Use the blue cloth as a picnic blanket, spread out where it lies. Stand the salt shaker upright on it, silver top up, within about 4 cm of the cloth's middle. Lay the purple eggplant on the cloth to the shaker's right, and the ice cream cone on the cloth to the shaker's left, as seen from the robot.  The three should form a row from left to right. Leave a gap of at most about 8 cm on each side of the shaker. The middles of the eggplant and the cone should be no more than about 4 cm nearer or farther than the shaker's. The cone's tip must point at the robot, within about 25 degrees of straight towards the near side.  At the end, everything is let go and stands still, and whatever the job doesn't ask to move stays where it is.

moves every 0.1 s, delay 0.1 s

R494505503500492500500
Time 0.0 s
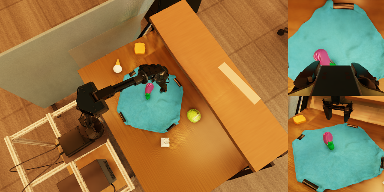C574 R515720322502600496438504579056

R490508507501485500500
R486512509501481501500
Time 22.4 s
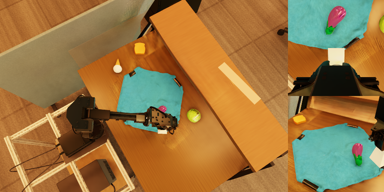C574 R519716281498600499400498500023

R490503533
R488502540
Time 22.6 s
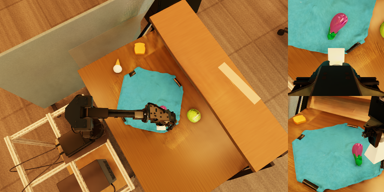C574 R517716285498600499400498501023

R492502529
R491502529
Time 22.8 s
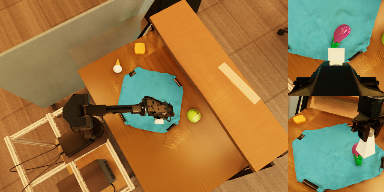C574 R515716291498600499400498499023

R489502533
R487503540
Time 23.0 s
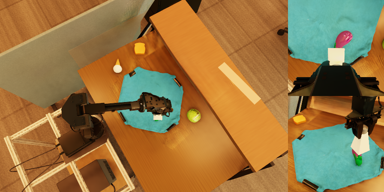C574 R513716298498600499400498501023

R491503529
R491506528
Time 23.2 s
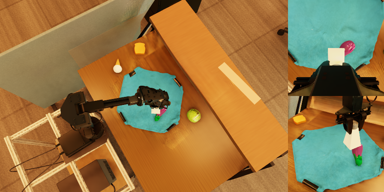C574 R512716303499600499400499500023

R489508532
R488508531
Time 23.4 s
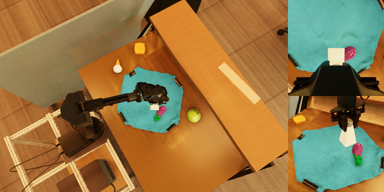C574 R510716307499600499400499501023

R489517528
R491522524
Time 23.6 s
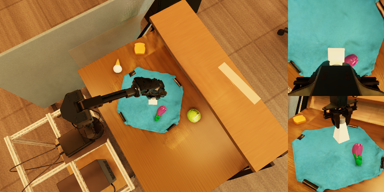C574 R508718313501600500400501500023

R492519516
R494519510
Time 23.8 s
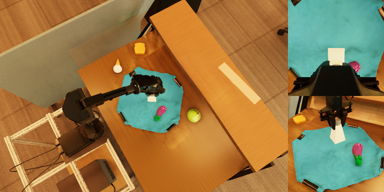C574 R507721315500600500400500499023

R497520507
R496519505
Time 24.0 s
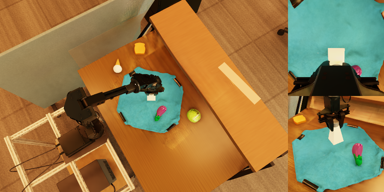C574 R507724316500600500400500499023

R496517503
R498515503
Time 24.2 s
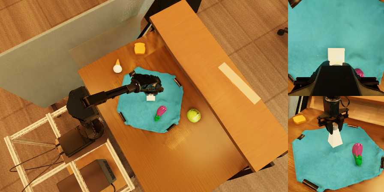C574 R507726317500600500400500499023

R497514502
R497512501
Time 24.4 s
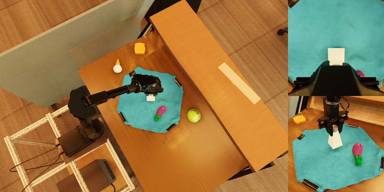C574 R507728317500600500400500499023

R497511501
R498511501
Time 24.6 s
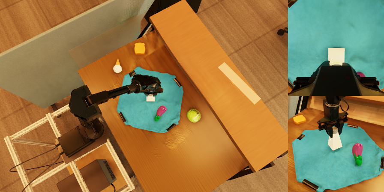C574 R507729317500600500400500499023

R498512502
R498510501
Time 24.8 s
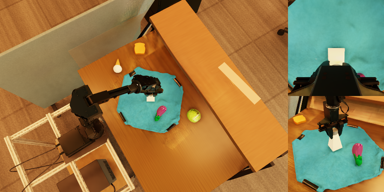C574 R507731317500600500400500499023

R498506501500501501534
R498504501500501501534
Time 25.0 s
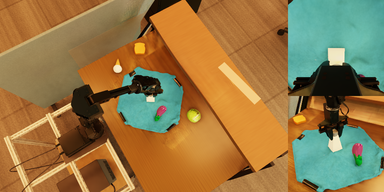C574 R507731317500600499400500499038

R498504501500501500527
R498504501500501500508
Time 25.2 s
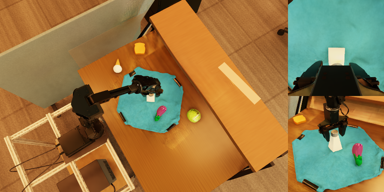C574 R507731317500600499400500499055

R498504501
R499503501
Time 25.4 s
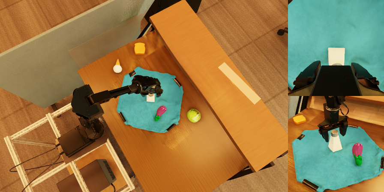C574 R507732317500600499400500500055

R499502501
hold
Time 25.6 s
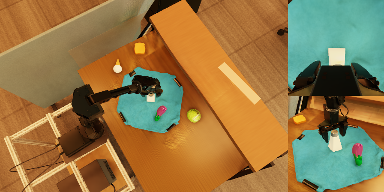C574 R507732317500600499400500500055

hold
hold
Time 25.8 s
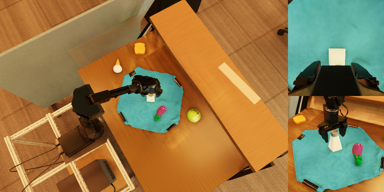C574 R507732317500600499400500500055

hold
R500488500
R500476500
R490467508
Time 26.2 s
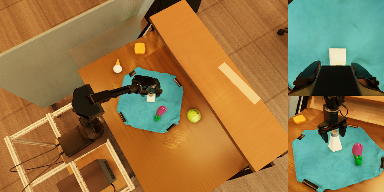C574 R505731316497600498400497500055

R483461519
R476476526
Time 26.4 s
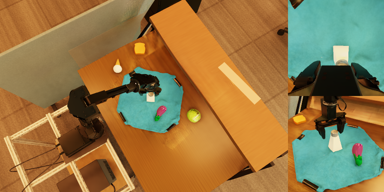C574 R502723320498600498400498502055

R473493529501496499500
R471502528500496500500
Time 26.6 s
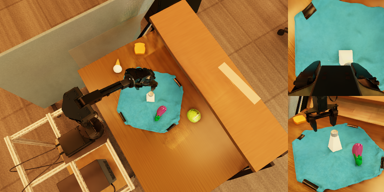C574 R497722326499600499400499501055

R480501519500497500500
R480502518
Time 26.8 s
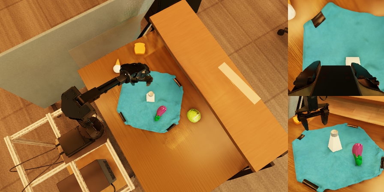C574 R493723329498600499400498500055

R476504522
R471506526
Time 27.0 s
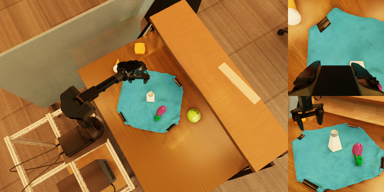C574 R489723334499600499400499502055

R480504519500496500500
R480504518499496500500
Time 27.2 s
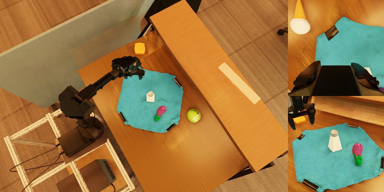C574 R485723337499600500400499499055

R476506521
R477506521
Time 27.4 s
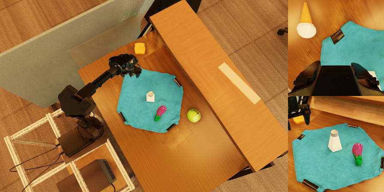C574 R481725340498600498400498501055

R477505521500497500500
R480505521
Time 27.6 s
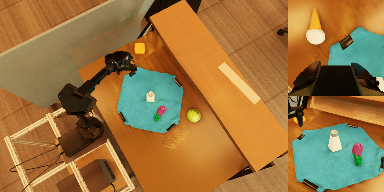C574 R477727343498600497400498500055

R485503517
R487503514
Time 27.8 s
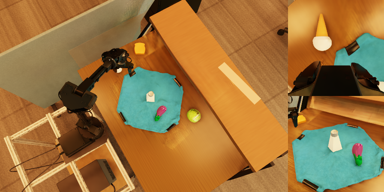C574 R473728346498600497400498499055

R489503513
R490503513501498500500
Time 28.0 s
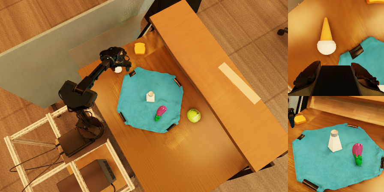C574 R470729348498600497400498499055

R492502511
R494502509
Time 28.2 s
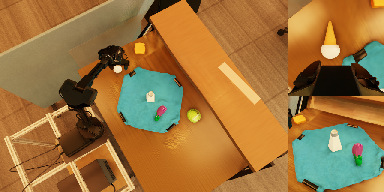C574 R469729349498600497400498498055

R495502508
R496502508
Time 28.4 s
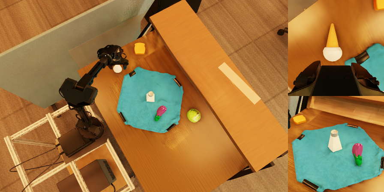C574 R468730351498600497400498498055

R496503507501499499500
R497504506
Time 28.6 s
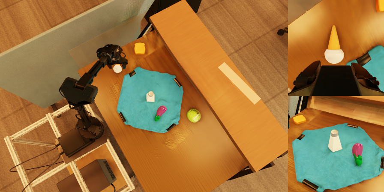C574 R467731351498600497400498498055

R497504505
R499502503
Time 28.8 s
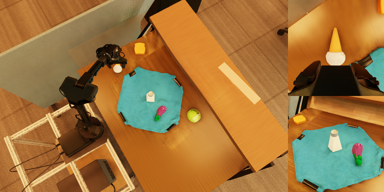C574 R466732352498600498400498498055

R500500502
R501499502
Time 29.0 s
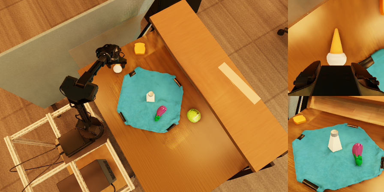C574 R466732352498600498400498497055

R501499502
R501499502
R502499501
R501498501
R501498501
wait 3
R499509501
R497518502
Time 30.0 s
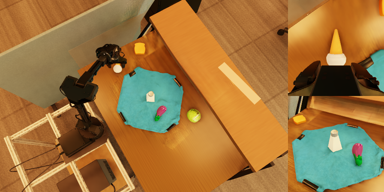C574 R467733353499600499400499498055

R498526500
R498528499
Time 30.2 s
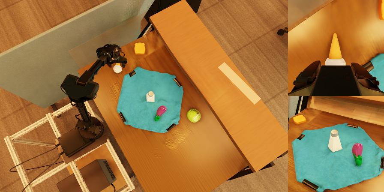C574 R467736355500600501400500498055

R498524495
R498518495
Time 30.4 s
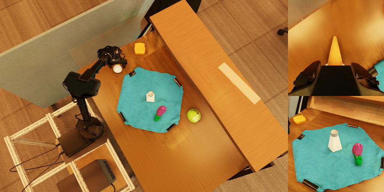C574 R467741355499600500400499498055

R499510496498499501460
R499505497499499501460
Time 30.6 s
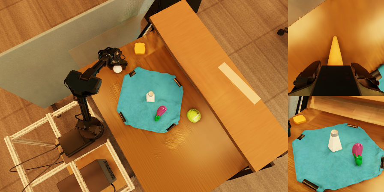C574 R467743354499600500400499498041

R499503497499499500460
R498502497499500500460
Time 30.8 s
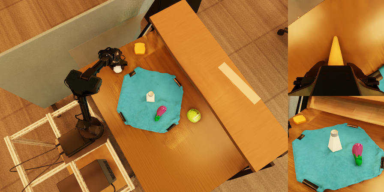C574 R467743355499600500400499497040

R499502497499500501461
R499502497499499501461
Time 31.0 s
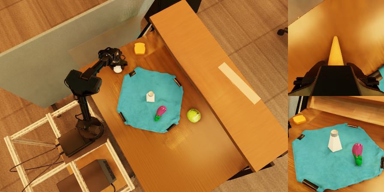C574 R467743355500600500400500497040

R499491497
R499480498
R499474498
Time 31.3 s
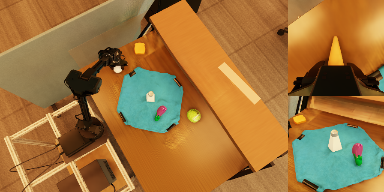C574 R466742353499600497400499497040

R500470501
R500480502
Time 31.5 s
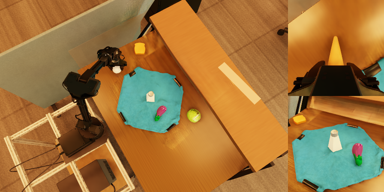C574 R466737352498600496400498497040

R501490503
R500496501
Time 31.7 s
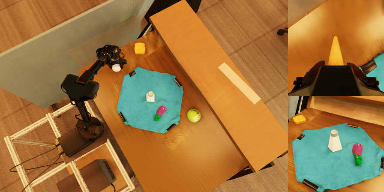C574 R466735353499600497400499497040

R500497501
R500497501
R500497501
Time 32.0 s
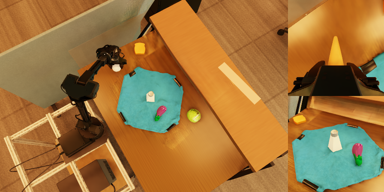C574 R466735353499600497400499497040

R500497501
R500498500
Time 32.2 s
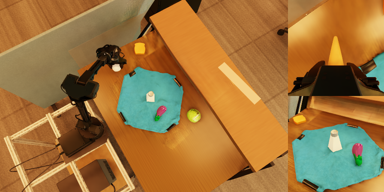C574 R466735353499600497400499497040

hold
hold
